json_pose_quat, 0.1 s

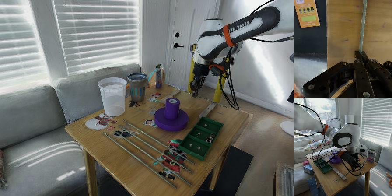R 527 -253 30, 6 -1 -100, 19 98 0, 5. Camera 380 534 424, 41 -77 -48, -88 -48 2
{"arm": {"position": [0.527, -0.253, 0.030], "rotation": [0.030, 0.097, 0.995, -0.001], "gripper": 0.005}}

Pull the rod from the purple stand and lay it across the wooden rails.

{"arm": {"position": [0.527, -0.255, 0.030], "rotation": [0.027, 0.095, 0.995, -0.004], "gripper": 0.000}}
